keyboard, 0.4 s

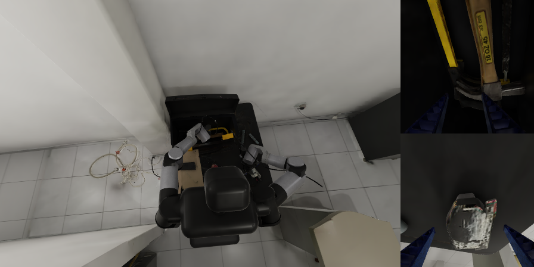R 371 1319 196, 17 97 -16, 82 -5 57, 102. L -77 1270 477, -18 94 30, -4 30 -95, 50. Camera 1369, -2 94 35, 100 2 0

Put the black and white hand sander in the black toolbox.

R> d1 f8 s2 L> z2
